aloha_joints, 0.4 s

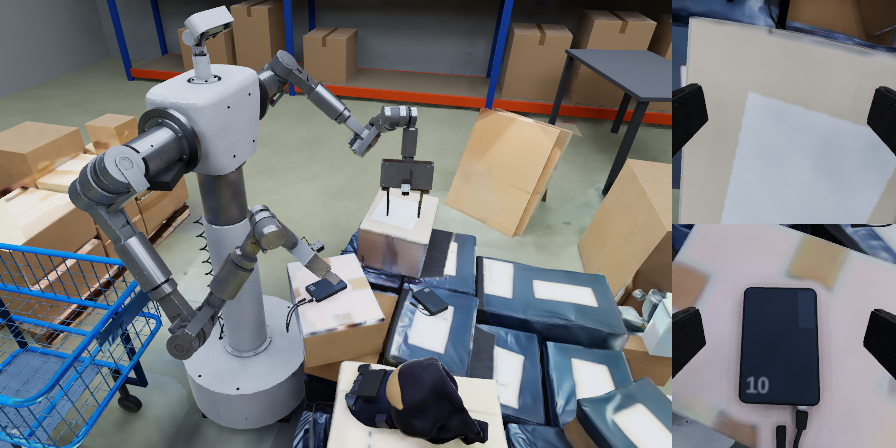R joints 126 -83 -110 -115 41 110 -11, 381 -103 337, 33 48 -82, 83 -56 1, 94. L joints -138 -79 142 -98 -51 105 15, 536 220 375, 5 -20 -98, -98 -21 0, 94. Camera 744 -1008 1167, -28 78 -56, 94 34 0
[-2.410, -1.377, 2.471, -1.705, -0.890, 1.832, 0.264, 1.00, 2.205, -1.443, -1.926, -2.007, 0.720, 1.912, -0.191, 1.00]

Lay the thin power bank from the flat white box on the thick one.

[-2.410, -1.378, 2.471, -1.705, -0.890, 1.832, 0.264, 1.00, 2.133, -1.422, -1.981, -1.954, 0.677, 1.778, -0.231, 1.00]
